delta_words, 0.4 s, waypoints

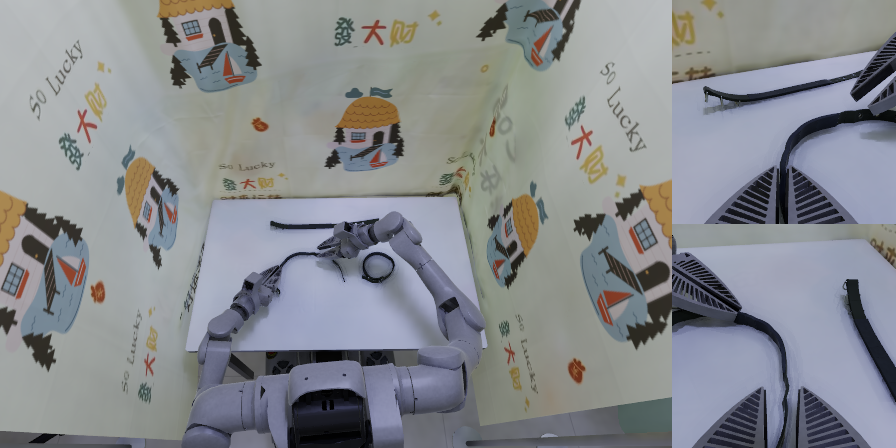R -68 1228 608, -74 67 7, 9 0 100, 27. L -220 1245 546, 37 48 80, 91 0 -42, 6. Camera 1272, -1 86 51, 100 1 0

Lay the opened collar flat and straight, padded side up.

R left 2 up 22 tipaway 15 cw 2 tipright 3 open 5 L near 1 tipaway 0 close 4
